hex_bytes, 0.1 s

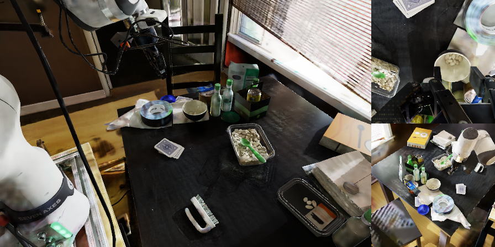R -98 355 693, 28 96 0, -45 14 88, 41. Camera 631, -2 65 76, 100 2 0

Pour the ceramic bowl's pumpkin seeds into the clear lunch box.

7C584B87480A7C680E857
